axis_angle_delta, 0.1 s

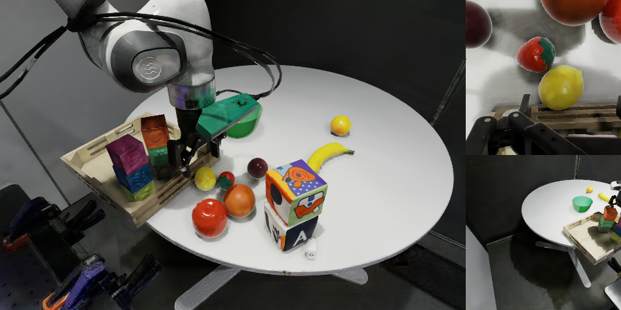R 485 -101 74, -2 -2 -100, -100 2 2, 88. Camera 190 -448 487, 58 50 -65, 63 -77 -3

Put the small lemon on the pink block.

position: 0.6 0.2 -0.6; rotation: 0.64 -0.77 -0.05 1.5
